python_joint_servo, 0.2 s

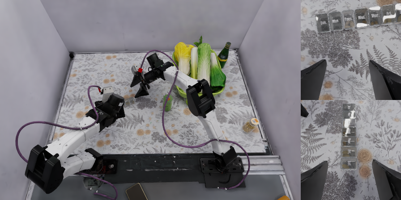R joints 33 141 121 -34 -68 -51, 378 125 103, -34 89 -32, 94 35 -1, 70. L joints -32 61 39 -33 -31 -35, 248 232 99, 69 19 -70, 24 -97 -3, 70. Camera -188 20 950, 51 2 -86, -1 -100 -2
right.servo_j([0.584, 2.460, 2.109, -0.595, -1.188, -0.894])
right.gripper.move(0.070)
left.servo_j([-0.567, 1.069, 0.677, -0.577, -0.545, -0.610])
left.gripper.move(0.070)

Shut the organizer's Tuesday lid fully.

right.servo_j([0.581, 2.469, 2.152, -0.677, -1.195, -0.932])
left.servo_j([-0.565, 1.059, 0.694, -0.554, -0.589, -0.606])
